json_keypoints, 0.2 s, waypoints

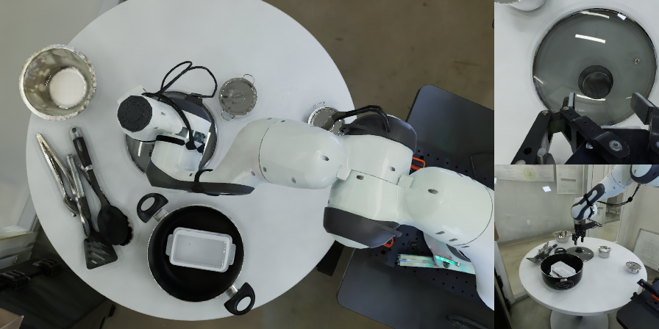R 740 44 100, -1 0 -100, -24 97 0, 75. Camera 486 94 1393, 3 -4 -100, -93 -38 -1
{"arm": {"points": [740.6, 43.7, 220.4, 750.9, -2.5, 100.4, 728.5, 89.7, 100.5]}}

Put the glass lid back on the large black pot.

{"arm": {"points": [738.4, 41.8, 192.9, 748.4, -2.8, 72.9, 727.5, 86.3, 72.9]}}
